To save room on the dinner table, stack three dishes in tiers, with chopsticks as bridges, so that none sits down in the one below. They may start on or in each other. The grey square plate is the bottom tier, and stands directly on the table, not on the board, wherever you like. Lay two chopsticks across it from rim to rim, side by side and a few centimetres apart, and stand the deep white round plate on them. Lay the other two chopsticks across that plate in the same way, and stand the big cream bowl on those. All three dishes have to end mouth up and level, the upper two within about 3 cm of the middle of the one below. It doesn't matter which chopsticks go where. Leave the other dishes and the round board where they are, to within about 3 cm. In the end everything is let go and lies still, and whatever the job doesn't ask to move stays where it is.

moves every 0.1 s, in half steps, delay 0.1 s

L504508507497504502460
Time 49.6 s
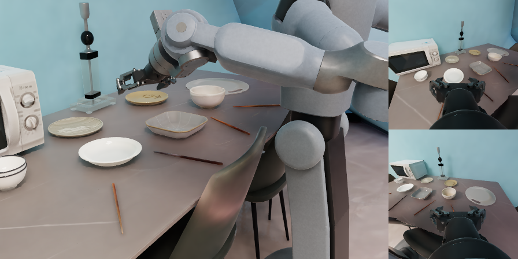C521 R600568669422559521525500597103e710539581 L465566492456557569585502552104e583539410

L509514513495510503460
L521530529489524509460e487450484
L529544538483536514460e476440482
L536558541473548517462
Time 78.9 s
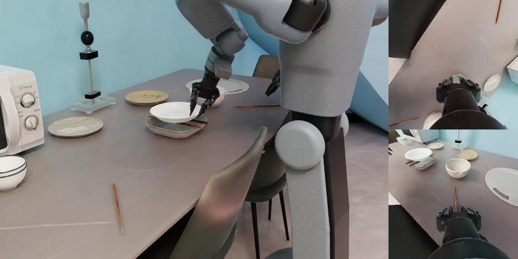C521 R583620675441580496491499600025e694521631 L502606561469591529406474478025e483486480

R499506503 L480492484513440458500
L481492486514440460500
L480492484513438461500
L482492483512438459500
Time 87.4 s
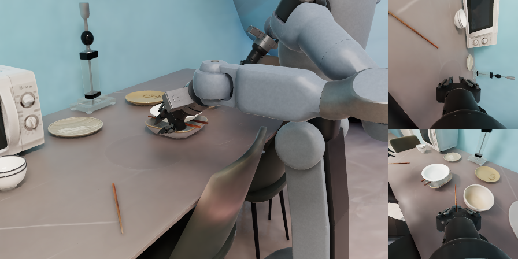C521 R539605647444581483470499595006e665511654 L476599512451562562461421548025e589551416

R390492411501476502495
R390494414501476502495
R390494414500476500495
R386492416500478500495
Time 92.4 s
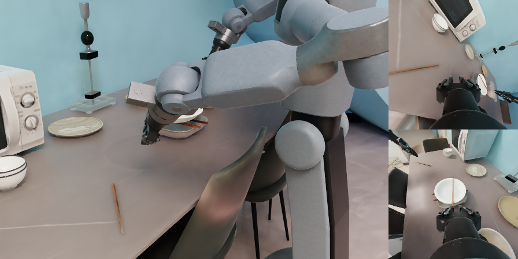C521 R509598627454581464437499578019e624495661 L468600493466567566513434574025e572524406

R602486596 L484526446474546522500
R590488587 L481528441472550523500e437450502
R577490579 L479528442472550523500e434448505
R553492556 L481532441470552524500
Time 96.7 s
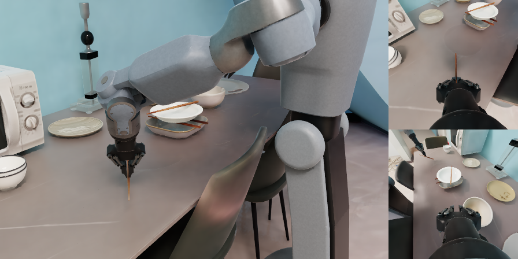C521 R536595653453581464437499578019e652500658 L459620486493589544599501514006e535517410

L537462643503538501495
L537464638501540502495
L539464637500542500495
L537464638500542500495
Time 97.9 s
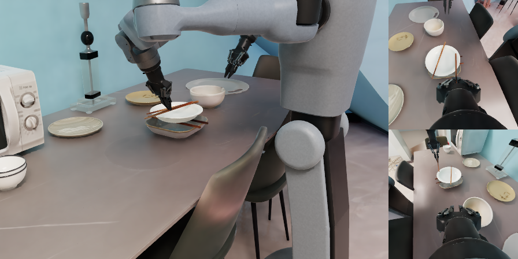C521 R536595653453581464437499578019e652500658 L483601570529589535576501435006e484515458

L524498615500522500495e465486627
L522512600500518500495e480494613
L507524559500510500495
L502530532500506500495
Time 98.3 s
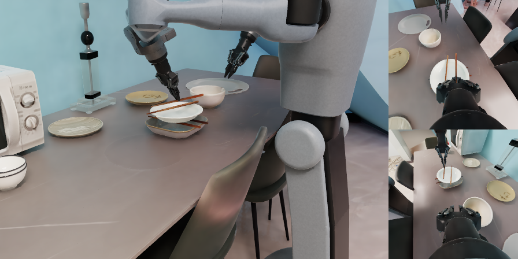C521 R536595653453581464437499578019e652500658 L488602593534589530564502423006e477513482

L497526509
L502516506
L500506500
hold
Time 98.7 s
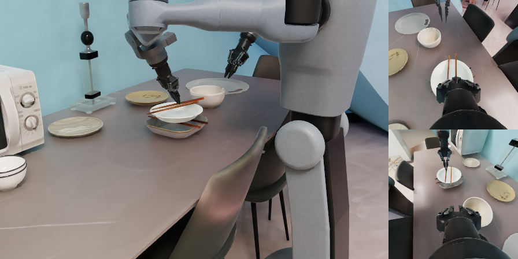C521 R536595653453581464437499578019e652500658 L488606595534589529563501422006e476515487

hold
hold
L501508502
L501518502
L501522502
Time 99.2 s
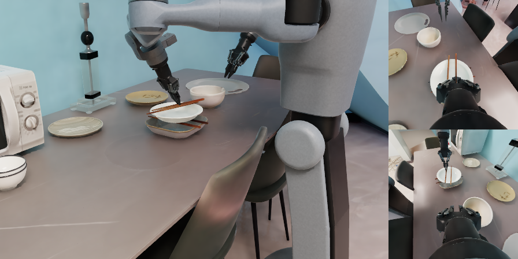C521 R536595653453581464437499578019e652500658 L488607595534589529563502422006e476516487

L500520500
L500514500
L498512501
L501506502
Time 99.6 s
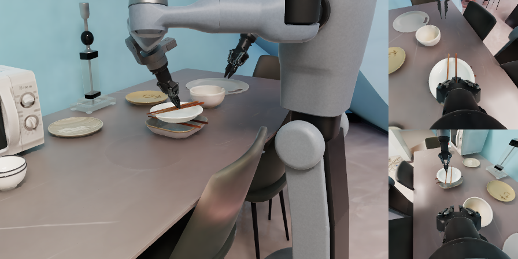C521 R536595653453581464437499578019e652500658 L488610595534589529563501422006e476517488

hold
hold
hold
L500500500500502500514
L500500500500502500514
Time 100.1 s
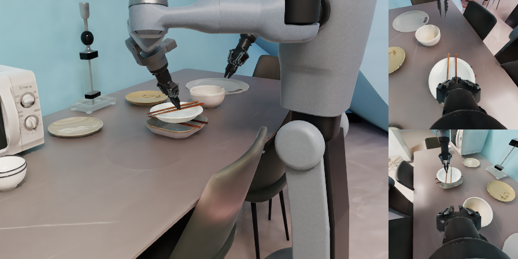C521 R536595653453581464437499578019e652500658 L488611595534589529563502422006e476518488

L500500500500500500511
hold
hold
hold
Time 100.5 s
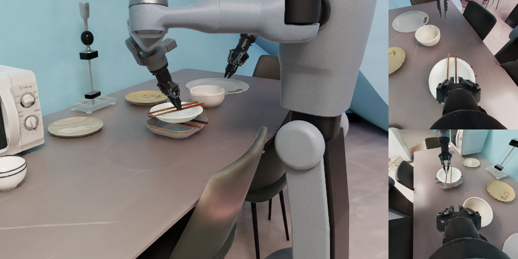C521 R536595653453581464437499578019e652499658 L488611596534589529562502422018e476517488

R499504506505500497513 L500486500
R497510514509498496513 L500472500
R494520523525488491509 L493452490
R494530535538482485500 L488442482
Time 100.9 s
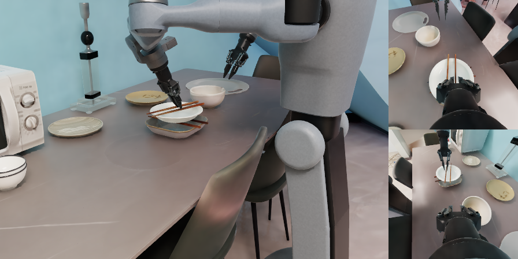C521 R536596655456584468436496577030e649498659 L489608595534589529562501422018e476516487

R491528534541478483500 L467454445497500502500
R492530532541476483500 L455468415492498503500
R495524525530482488500 L437482388493492504500
R496516517521488491500 L436484379493490504500
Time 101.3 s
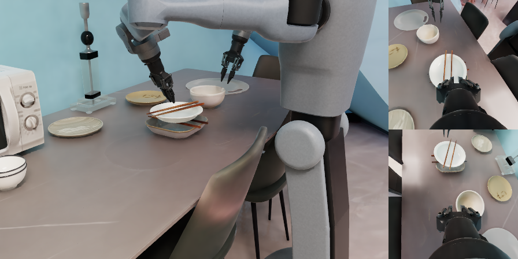C521 R535603662470594488424484563031e638492660 L481600582533591526563499423018e478512476

R499512513511494495500 L436486372497486502500
R496506505505496497500 L437484376501482502500
R499504503 L435486373506476501500
L437484376509474499500
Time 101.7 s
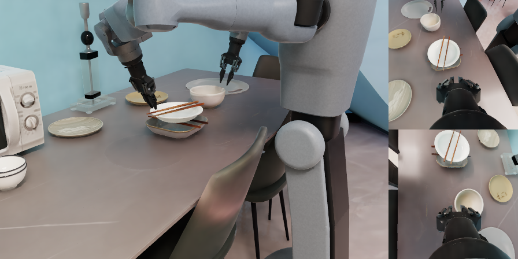C521 R534604664473596493421482559031e634490660 L468598556528592529572499431018e485511455

L444486391508474497500e555502412
L449488407506476498500e549502432
L463488436504484500500
L473492455503488501500
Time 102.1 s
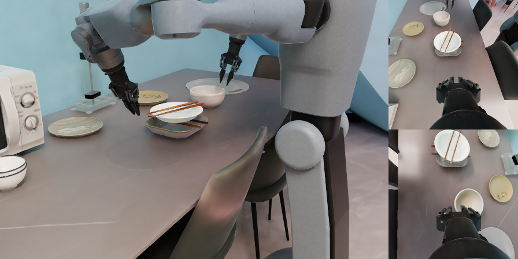C521 R534605664473596494421482558031e634490660 L457596534524590537583501444018e495512439

L486496478
L490496485
L494496494
L495496496
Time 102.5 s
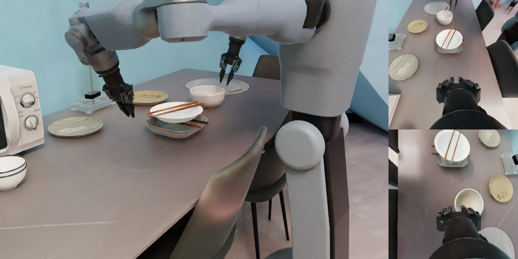C521 R534605664473596494421482558031e634490660 L455595530522589539585502447018e498513435

hold
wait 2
R497512499
R494524499
R488548496
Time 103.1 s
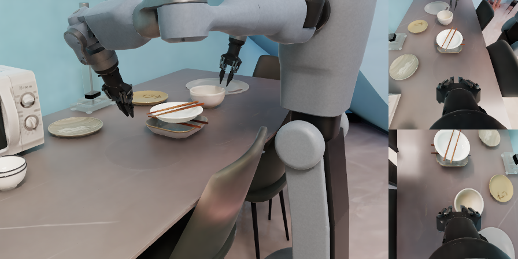C521 R534606665474596494421482558031e632491660 L454595529522589539585502447018e498513435

R480566494
R484562494
R488546496
R489524498
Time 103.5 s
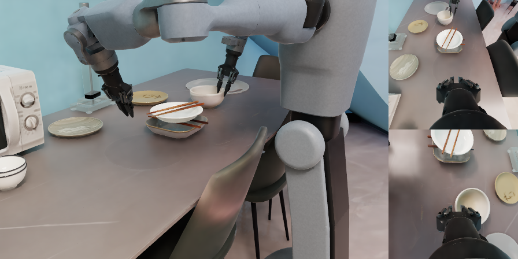C521 R531618664474596494421482558031e626495661 L454595529522589539585502447018e498513435

R493514497
R494504499
hold
R496498498
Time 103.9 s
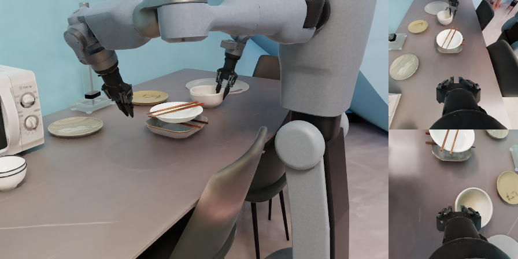C521 R531621664474596494421482558031e624496662 L454595529522589539585502447018e498513435

R496498498
hold
hold
R500500500500500500469
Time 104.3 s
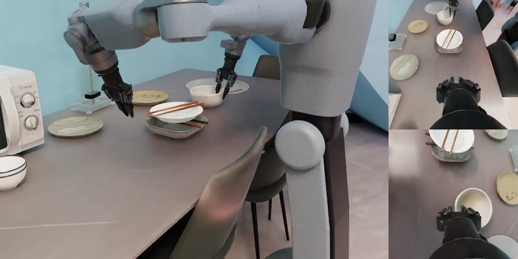C521 R530620664474596494421482558031e624496662 L454595529522589539585502447018e498513435

R500500500500500500469
R500500500500500500480
R500500500500500500493
R500500500500500500492
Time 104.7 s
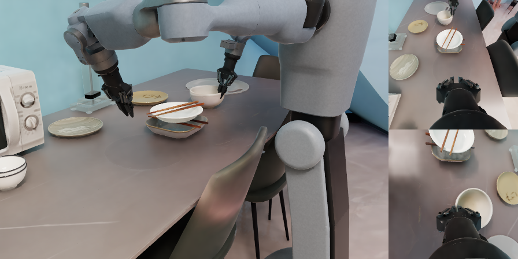C521 R530620664474596494421482558009e624496662 L454595529522589539585502447018e498513435

R500500500500500500492
R500490500
R499480498
R495456492501494502492
R489438483501490502492
R476426459501482502492
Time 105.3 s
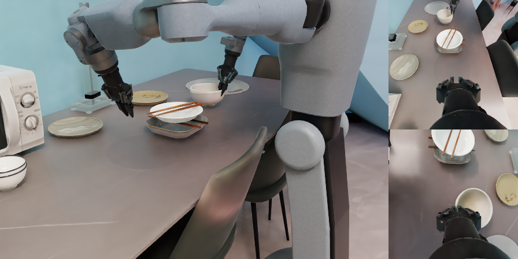C521 R531616662475596493419483557009e624494661 L454595529522589539585502447018e498513435

R466422436501474502492
R454426411499466503492
R451434403501462502492
R453446394501460502492
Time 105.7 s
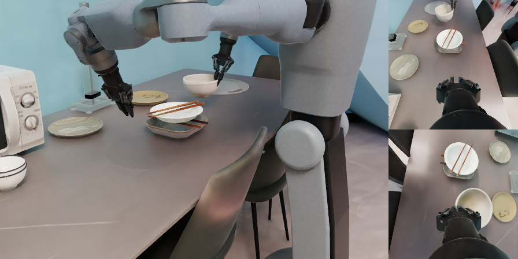C521 R524602648476596488410483540009e621487659 L454595529522589539585502447018e498513435

R449450392501458502492e448482486
R451458391501458502492e441486486
R450462389499460503492
R454470392500462500492
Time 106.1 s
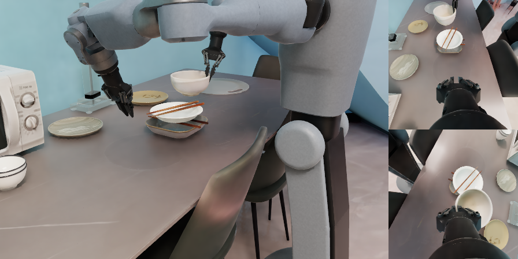C521 R515593626481596482402483512009e610482655 L454595529522589539585502447018e498513435

R452474393500466500492
R456482409501474502492
R461490425501482502492
R473504451500490500492
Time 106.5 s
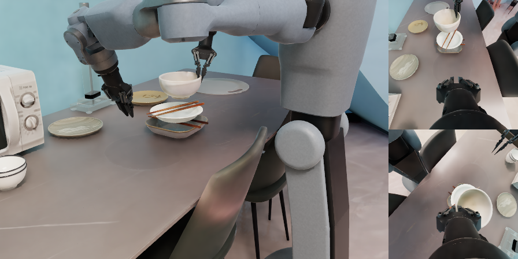C521 R507589606485597478402483490009e596480650 L454595529522589539585502447018e498513435

R480512465498492501492e472516494
R489512486e488516503
R494508494
R496502500
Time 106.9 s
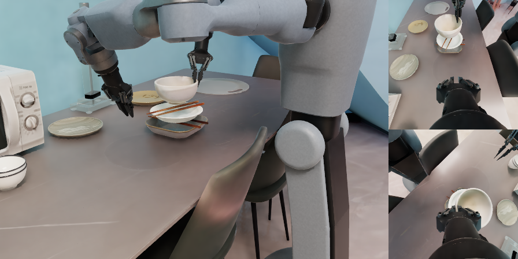C521 R504592600487596477402483486009e590482648 L454595529522589539585502447018e498513435

R496498500
R496496500
R496496500
R496496500
R497498502
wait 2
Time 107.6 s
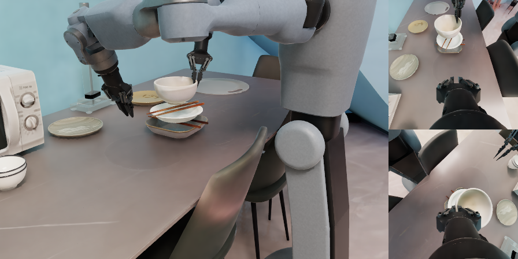C521 R504592600486596477403483486009e590482648 L454595529522589539585502447018e498513435

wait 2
R500508500
R502516499
R504524500
R506526498
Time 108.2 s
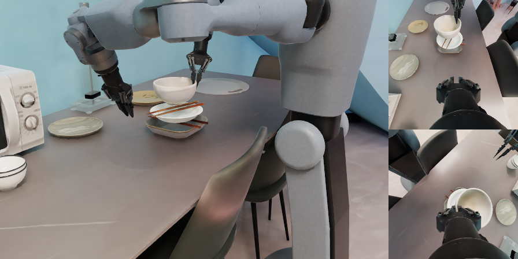C521 R503593600485596477403482486009e589483649 L454595529522589539585502447018e498513435

R505520497
R504514500
R504510500
R504508500
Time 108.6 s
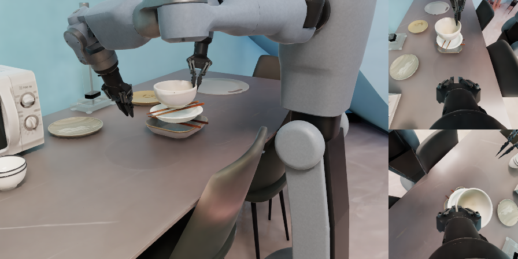C521 R503596600485596477403482486009e589484649 L454595529522589539585502447018e498513435

R504504500
R504504500
R504504500
R503504498
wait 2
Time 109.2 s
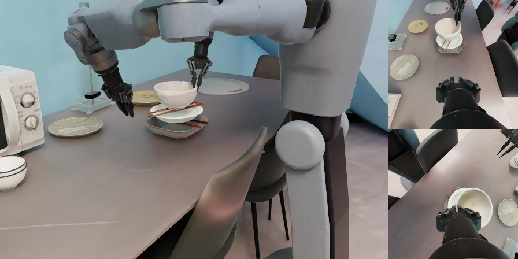C521 R504597600486596477403482486009e589484649 L454595529522589539585502447018e498513435

hold
hold
R500500500500500500521
R500500500500500500521
R501500502500500500517
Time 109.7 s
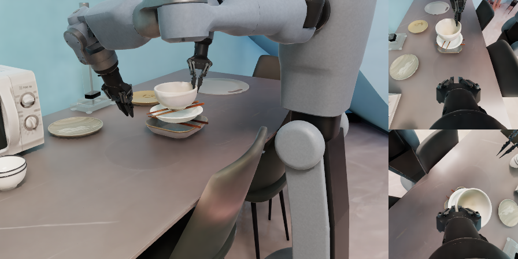C521 R504597600486596477403482486017e588484649 L454595529522589539585502447018e498513435

R501500502500500500506
hold
hold
hold
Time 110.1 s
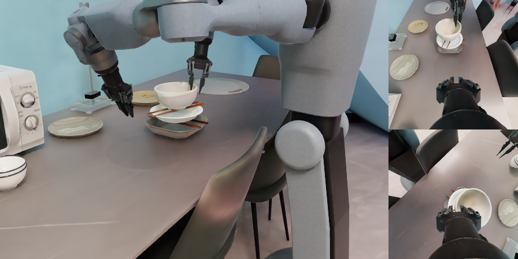C521 R504597600486596477403482486029e589484649 L454595529522589539585502447018e498513435

R502486503
R504472507
R510442515499498503500
R517422522
R544424543499498503500
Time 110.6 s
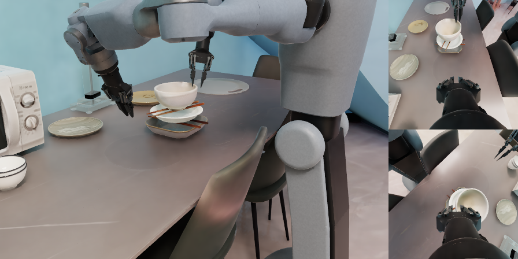C521 R505589602486596477403482485029e594481650 L454595529522589539585502447018e498513435

R571440559501496502500
R601462575
R612474578497498499500
R609484573497502499500e633530526
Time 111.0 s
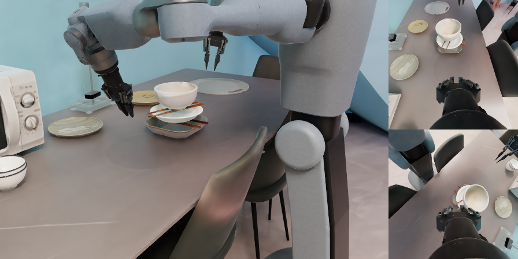C521 R521577615485596477403481483029e614478654 L454595529522589539585502447018e498513435

R594486565e620534516
R568488542499502498500
R546492530501504497500
R525496517
